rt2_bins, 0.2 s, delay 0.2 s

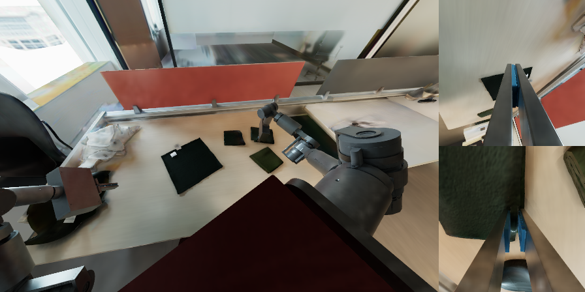R 397 -636 29, 11 -11 -99, -71 69 -15, 9. L 454 211 198, 32 -35 -88, 94 3 33, 0. Base. Head -34 50. Camera 46 -43 694, 53 -36 -77, -56 -83 0

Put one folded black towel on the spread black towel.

0 131 116 164 138 104 126 255 128 128 128 128 128 128 255 128 128 128 128 128
